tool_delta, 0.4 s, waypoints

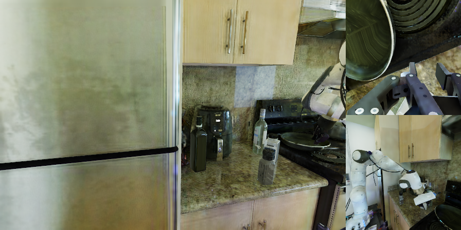R 792 360 967, 5 91 41, -32 40 -86, 34. Camera 530, 0 22 98, 100 0 0

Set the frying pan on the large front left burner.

R528466519505503487499
